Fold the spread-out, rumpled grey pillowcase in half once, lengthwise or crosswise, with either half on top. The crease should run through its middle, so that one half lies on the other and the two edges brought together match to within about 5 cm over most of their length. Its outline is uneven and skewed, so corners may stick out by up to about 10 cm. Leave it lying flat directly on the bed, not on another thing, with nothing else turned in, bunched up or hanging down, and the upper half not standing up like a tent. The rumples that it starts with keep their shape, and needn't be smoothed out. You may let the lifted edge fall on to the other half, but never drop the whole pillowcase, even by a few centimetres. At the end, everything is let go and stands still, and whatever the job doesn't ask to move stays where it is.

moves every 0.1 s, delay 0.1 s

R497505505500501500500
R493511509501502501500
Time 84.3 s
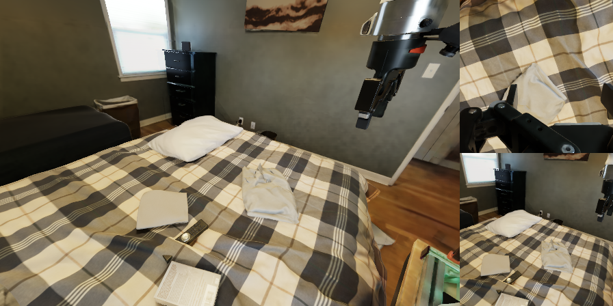C531 R586535340515599500421512440087e656466252

R486522520501505501500
R481532529502508502500
R474545540503511502491
R470554548503513503491
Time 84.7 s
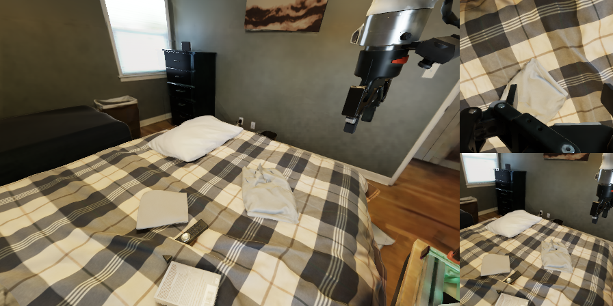C531 R581542346513599501418511444086e652465257

R467560553503514503489
R466563555503515503500
R465564555503515502492
R465563556504515502495
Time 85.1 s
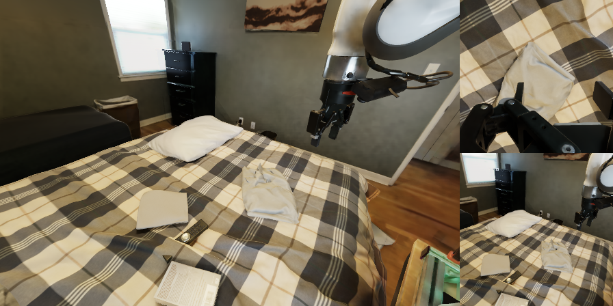C531 R572561360509600502411509456074e642463270

R463561557504515502492
R462561558504514502495
R462562558504514502492
R462564559504514502495
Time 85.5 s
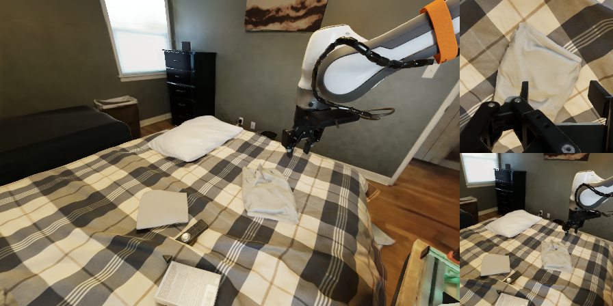C531 R563580374506600505405507469064e630466287

R463566558504515502492
R463567558504515502500
R464568558505515503492
R464569558505515503500
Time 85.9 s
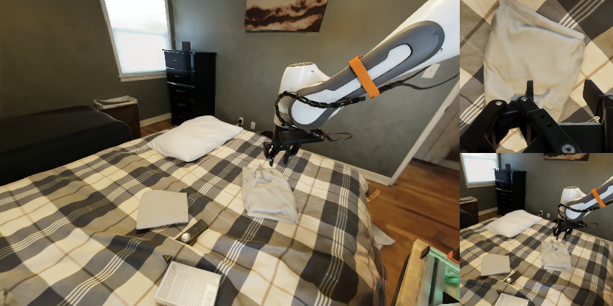C531 R554600388504600507402505483055e618475305

R466568555505514502492
R467567552505513502500
R469560547505512502494
R471554542505511502500
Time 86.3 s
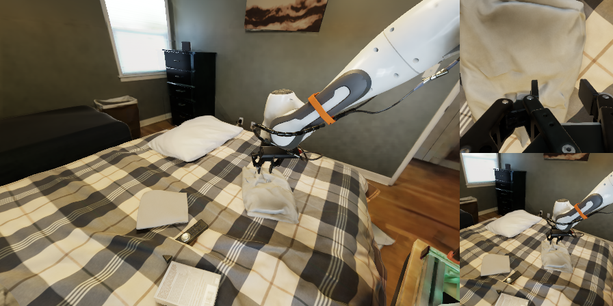C531 R546620401501600509400502497047e608488319

R476544536504509501500
R479536532504507501500
R483525526504506500500
R486518521504505500500
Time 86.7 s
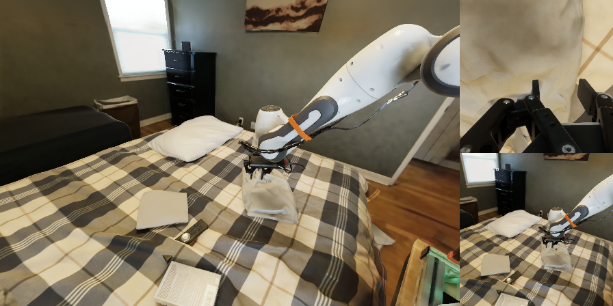C531 R542633408501599511400500504045e602499326

R490509516503503500500
R492503512503502500500
R495500509
R496498508
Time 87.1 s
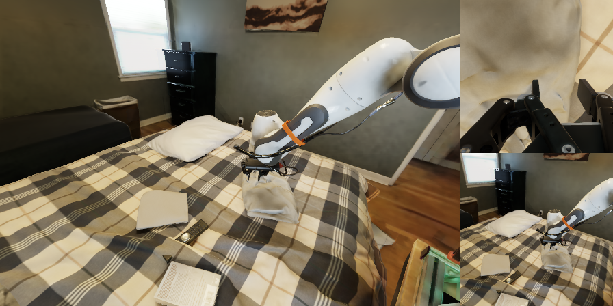C531 R540636410501599512400500506045e600503327

R497498507
R497499506
R498499505
R498500504
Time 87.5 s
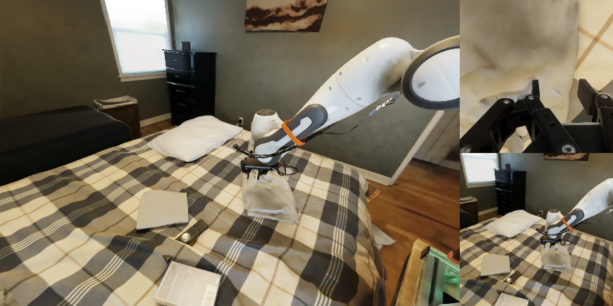C531 R539635411501599513400500507045e599504327

R500501502
hold
hold
hold
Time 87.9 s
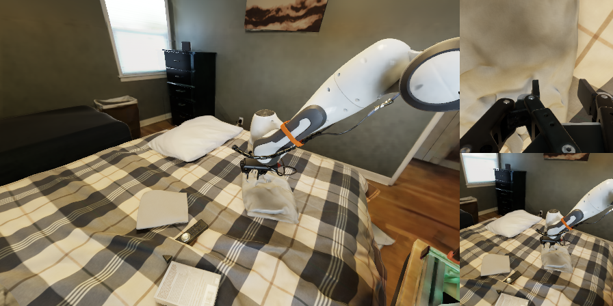C531 R539636412501599514400500507045e599505327

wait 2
R496505502
R493511505
R485526510499499500500
R479538514
R477548515499498500500
